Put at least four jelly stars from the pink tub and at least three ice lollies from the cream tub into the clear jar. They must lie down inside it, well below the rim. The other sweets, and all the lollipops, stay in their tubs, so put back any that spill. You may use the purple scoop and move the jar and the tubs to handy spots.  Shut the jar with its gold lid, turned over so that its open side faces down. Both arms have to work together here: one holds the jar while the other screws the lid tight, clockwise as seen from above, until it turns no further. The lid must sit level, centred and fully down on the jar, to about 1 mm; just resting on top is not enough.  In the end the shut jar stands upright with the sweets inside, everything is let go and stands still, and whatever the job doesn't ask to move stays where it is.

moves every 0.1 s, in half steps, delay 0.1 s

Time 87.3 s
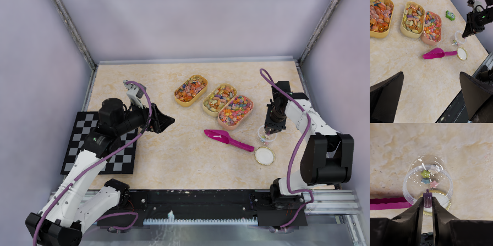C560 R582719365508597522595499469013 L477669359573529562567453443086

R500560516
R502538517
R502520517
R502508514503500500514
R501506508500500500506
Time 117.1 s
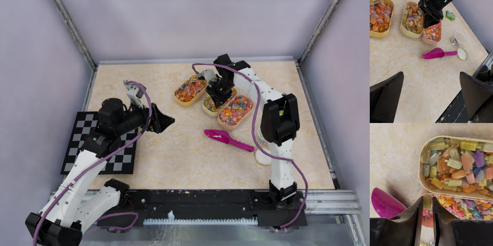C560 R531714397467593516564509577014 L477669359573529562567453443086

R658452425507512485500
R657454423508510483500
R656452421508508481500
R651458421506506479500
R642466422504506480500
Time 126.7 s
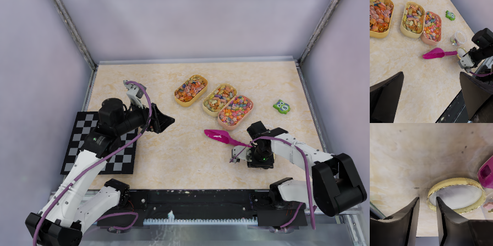C560 R576736333501600500509500600026 L477669359573529562567453443086

R500498500500502500475
R500500500500502500484
hold
hold
hold
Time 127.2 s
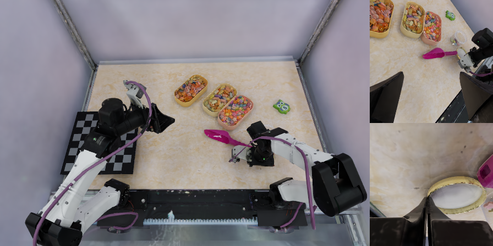C560 R576736333501600500510500600001 L477669359573529562567453443086

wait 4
R501484496
R503468490
R503458490
R505450491
R503462493
R503476493
R503486493
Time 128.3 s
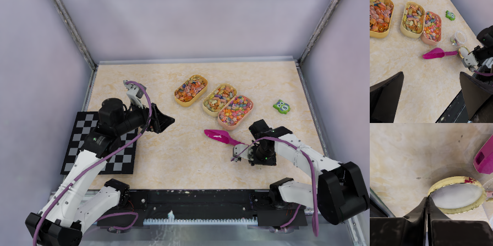C560 R576731332500600501510499599001 L477669359573529562567453443086

R503488497
R500490500
R499490502
R499490504
R499492504
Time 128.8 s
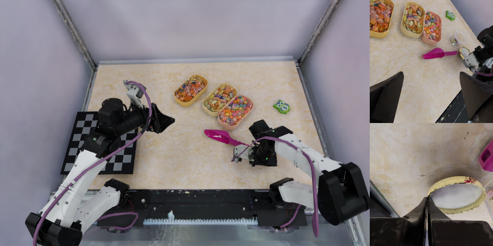C560 R576730331501600500510500599001 L477669359573529562567453443086

R499496502
hold
hold
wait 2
R500470500
R500440500
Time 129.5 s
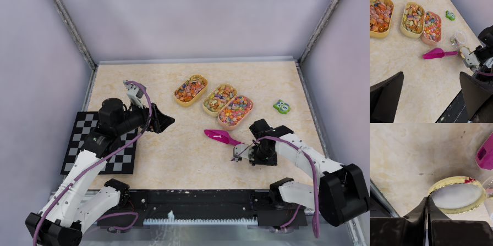C560 R576729331500600500510500599001 L477669359573529562567453443086

R497386503
R496350502
R474372507499520514500
R453410511496540530500
R425474519495564547500
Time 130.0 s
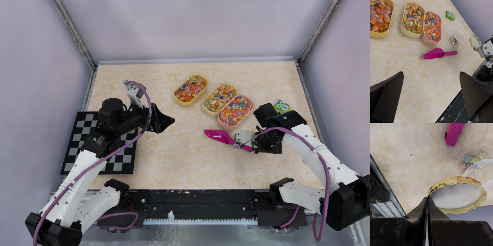C560 R573706337496600509513492599001 L477669359573529562567453443086

R400508535497578562500
R380516557498588576500
R363510577501590585500
R357498585496588594500 L508498496508512499500
R352484588492584599500 L516494493518524497500
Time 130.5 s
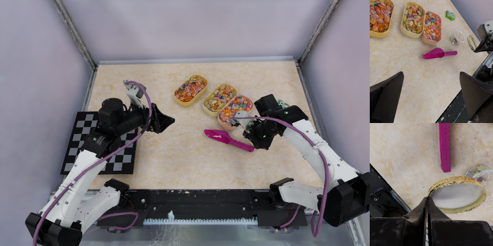C560 R558704342469594516554504584001 L477669359573529562567453443086

R352460588484576606500 L531490487533546494500
R353442587479568612500 L542490480546564494500
R360420578471558615500 L554486474558580492500
R369404567469548619500 L559480468567590490500
R384380548459530618500 L563476463571594488500
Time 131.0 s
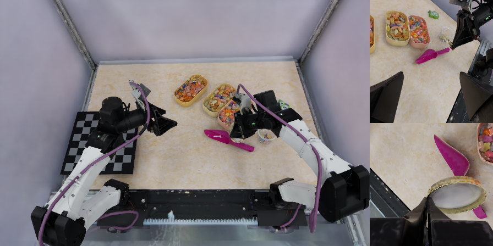C560 R535699354434569530572548550001 L482669357588517544547463420086

R397364532453516619500 L560476461575594486500
R420354507444496611500 L570476461564576487500
R440356482441482604500 L577476462552560490500
R465370464445470587500 L596476464536538493500
R485386452451464571500 L607472476526522493500
